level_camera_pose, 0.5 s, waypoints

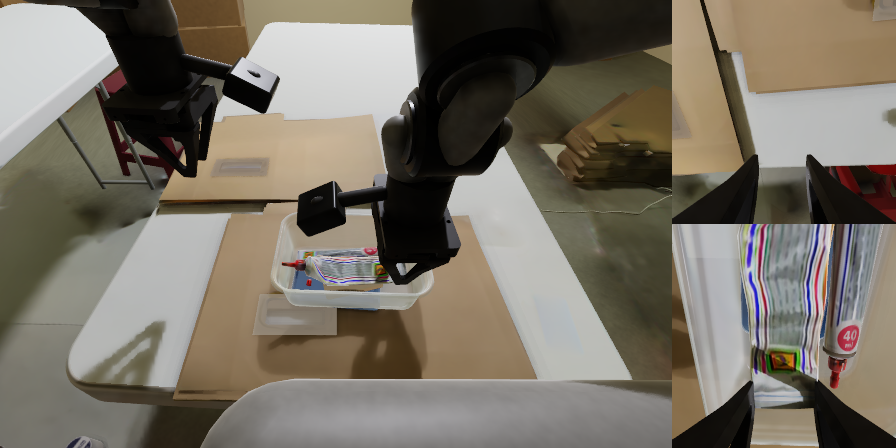R 76 306 228, 1 100 0, -3 0 100, 36. L -163 227 315, 1 100 1, -9 1 -100, 30. Base. Camera 365, 1 73 69, 100 -1 0
R519577307501600500497500600036 L459557329501600501491501400030 B500500500

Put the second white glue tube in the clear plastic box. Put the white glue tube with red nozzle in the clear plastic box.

R519581307500600500498500600051 L459557329501600501491501400029
